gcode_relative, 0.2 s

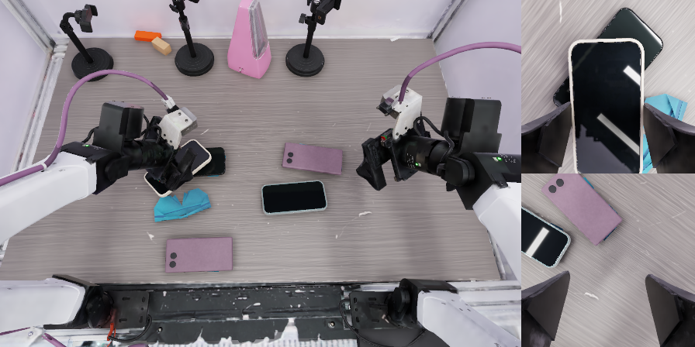R 283 -257 145, 56 41 -72, 59 -81 -1, 85. L 308 167 57, 43 -49 -76, -72 -70 4, 75. Camera 15 -13 709, 38 -1 -92, 0 -100 1

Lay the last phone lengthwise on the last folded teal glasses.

T1 G91 G1 X0.0 Y0.0 Z0.0 A0.0 B0.0 C0.0 S86.1
T2 G91 G1 X-27.5 Y0.8 Z-0.7 A0.2 B0.1 C-5.8 S59.8
